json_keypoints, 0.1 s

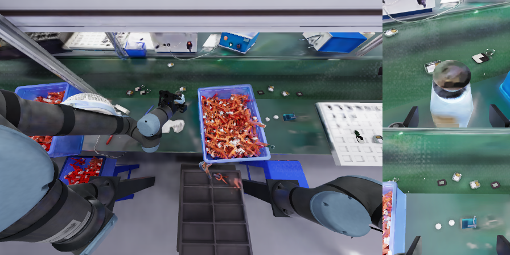R 371 -537 437, 49 -1 -87, 1 -100 2, 88. L 505 94 108, 78 -24 -58, -31 -95 -3, 85. Camera 117 2 648, 37 1 -93, 2 -100 -1
{"right": {"points": [311.8, -535.3, 541.0, 370.4, -482.8, 435.7, 371.8, -590.3, 437.8]}, "left": {"points": [411.3, 123.0, 177.2, 488.4, 44.4, 106.1, 521.1, 143.9, 109.0]}}

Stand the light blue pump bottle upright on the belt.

{"left": {"points": [431.4, 118.7, 164.7, 509.5, 43.5, 93.9, 540.1, 136.1, 96.5]}}
